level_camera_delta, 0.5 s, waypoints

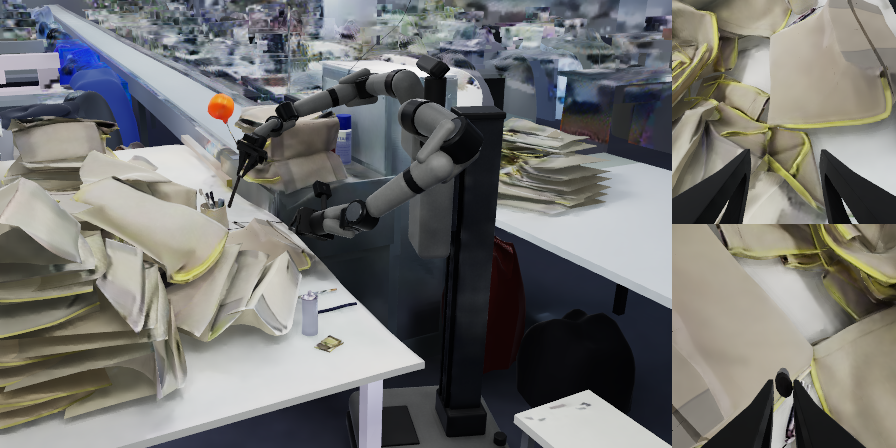R -299 572 2033, -40 74 -54, -92 -35 19, 12. L -97 609 1637, -60 40 69, 80 40 45, 44. Camera 812, 0 34 94, 100 0 0

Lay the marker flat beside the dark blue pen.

R583507403433511498493 L450464625476527515499
